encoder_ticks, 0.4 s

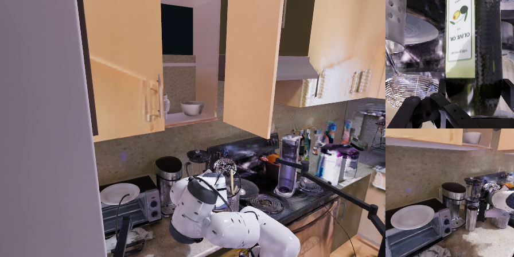R joints -93 -65 82 -153 -35 198 99, 552 -142 235, 62 -67 -41, 73 68 0, 72. Camera -437 655 926, 79 -56 -27, -58 -82 0
991,1314,2980,306,1646,4296,3172,72

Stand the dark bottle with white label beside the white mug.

1277,1544,2609,324,1521,4128,2970,32
